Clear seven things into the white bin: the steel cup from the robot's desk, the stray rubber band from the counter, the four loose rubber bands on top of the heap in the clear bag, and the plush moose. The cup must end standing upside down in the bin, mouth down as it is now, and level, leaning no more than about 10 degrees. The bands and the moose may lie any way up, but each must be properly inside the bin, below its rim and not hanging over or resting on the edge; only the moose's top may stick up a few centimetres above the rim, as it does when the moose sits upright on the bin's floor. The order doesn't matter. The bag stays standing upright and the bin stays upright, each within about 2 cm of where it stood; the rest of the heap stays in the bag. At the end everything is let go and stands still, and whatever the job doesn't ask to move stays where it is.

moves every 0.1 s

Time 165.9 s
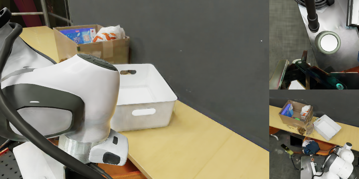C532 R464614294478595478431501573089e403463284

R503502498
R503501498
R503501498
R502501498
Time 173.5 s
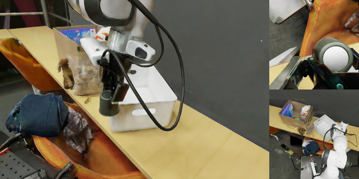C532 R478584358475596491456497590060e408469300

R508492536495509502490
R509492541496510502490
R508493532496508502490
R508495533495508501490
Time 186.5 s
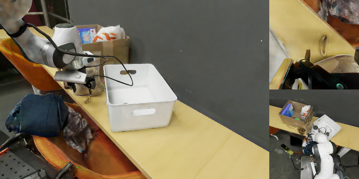C532 R435625429502598519401500511080e405489331

R501503504
hold
hold
R499498500
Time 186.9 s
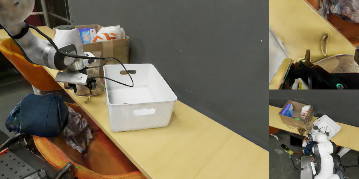C532 R435626430502598520401499510080e406491332

R499498499
R499498498
R499498498
R499498498
R499498498
R499498498
R499498498
R499498498
R499498498
R499498498
R499499498
R499499498
R499500497
R499500497
R499500498
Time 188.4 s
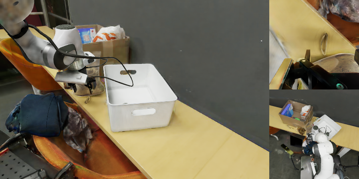C532 R435626430502598520401499510080e406490331

hold
hold
hold
hold
R505510504499502500460
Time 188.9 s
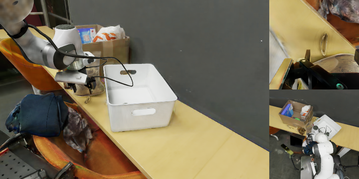C532 R435625430501598520401499510080e406490331

R509517507500503500460
R511521508500504500461
R511526511500504500472
R510527515500504500482
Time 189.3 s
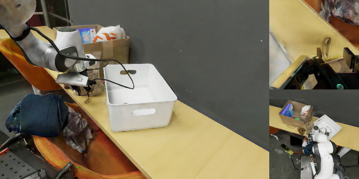C532 R436628429502598519401499512045e406491332

R509526517501503499493
R508523517501503499500
R507518515
R506516514
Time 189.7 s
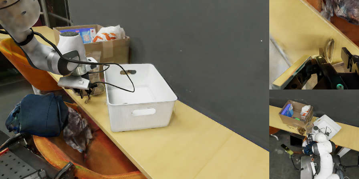C532 R437633430502598518401500513038e407495335

R506516514
R506516513
R506517513
R505517513
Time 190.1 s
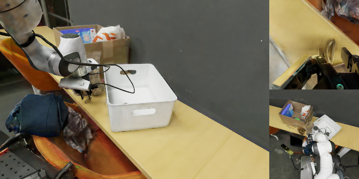C532 R438634431502598518401500514038e407497336

R505515512
R505513512
R505511511
R505509511
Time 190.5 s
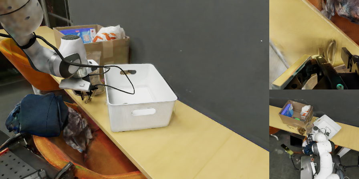C532 R438636432502598518401500514038e407498337

R505509510
R505509510
R504509508
R503507506
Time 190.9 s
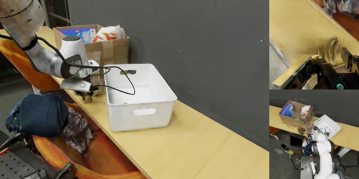C532 R438637433503598519401500515038e407500337

R502504504
R501501502
hold
R500497499
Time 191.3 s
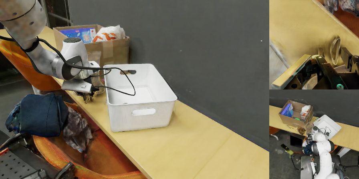C532 R439639435503598520401500515038e408502338

R499498498
R499498497
R499498497
R499498497
R499498497
R499498497
R499498497
R499498497
R499498497
R499498497
R499498498
R500498498
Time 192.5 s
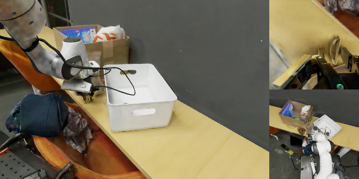C532 R439638434503598520401500515038e408501338

hold
hold
hold
R500501500500500500462
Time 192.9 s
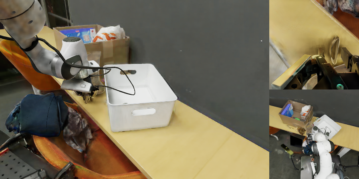C532 R439638434503598520401500515036e407501338

R500501500500500500462
R500501500500500500465
R500501500500500500476
R501501501500500500487
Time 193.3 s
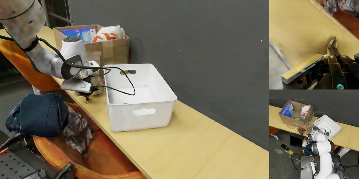C532 R439638434503598520401500515005e407500338

R501501501500500500495
R501500501500500500495
R501500501500500500495
R501500501
R501500501
R500500501
R500500501
R500500501
R500500501
R500500501
R500500501
R499478496
R497456491
R498435489499498500495
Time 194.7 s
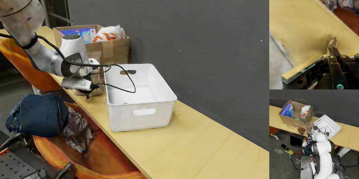C532 R439635435504598521401501515005e407499337

R498421485497496500495
R500416484496494500495
R501417485496492500495
R503421486495491500495
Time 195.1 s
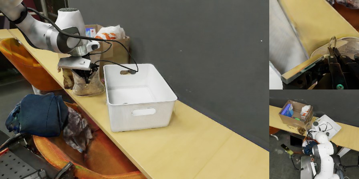C532 R441612435505598520401502513005e404486329

R506426487495490500495
R522439486495489499495
R538451487495488499495
R548472487495489500495
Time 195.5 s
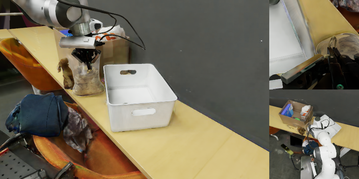C532 R449589431505599515400504505005e403478320

R551489489496490500495
R549500491497491500495
R532506498498492501495
R531508501498492501495
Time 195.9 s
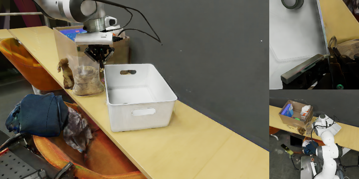C532 R463586426506599513400506501005e407479319

R533507502497492501495
R540506501497492501495
R533505502498493501495
R537505501498493501495
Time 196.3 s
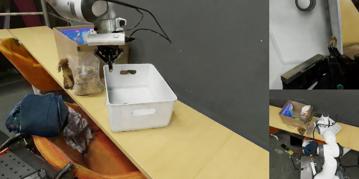C532 R473586424506599511400506497005e411482320

R539506500498492501495
R544505499498492500495
R535506501498493500495
R537506500498493500495
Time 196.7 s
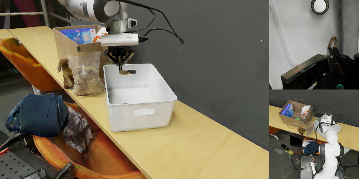C532 R484586422506599510400507493005e416486321

R539506500498492501495
R545506499498492500495
R537506501498493501495
R538512501498493500495
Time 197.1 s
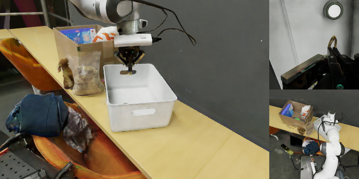C532 R495586420506599508401507490005e421490322

R539517501498492500495
R543521501497491500495
R534519502498492500495
R529528503499493500495
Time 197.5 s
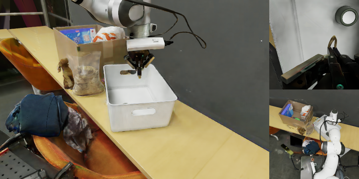C532 R506590418507600506401507485005e426497324

R524537504500494501495
R522545504500495501495
R518551505500496501495
R514555506501496500495
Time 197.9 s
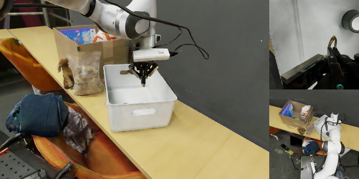C532 R510601416505600504401506484005e429505326

R511556508501496499495
R509542510502496499495
R508541510502496499495
R508541510502496498495
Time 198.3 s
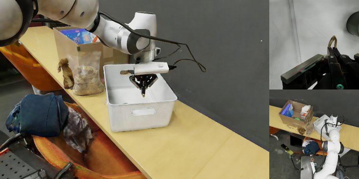C532 R510614416504600504401505484005e432512328

R507542509503496498495
R507534509502496498495
R506532508502496498495
R507528508502496498495
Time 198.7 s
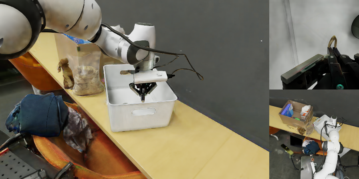C532 R511623417504600504401505484005e433517329

R507527508502496498495
R506522508502496499495
R506520508502496499495
R506518508502497498495
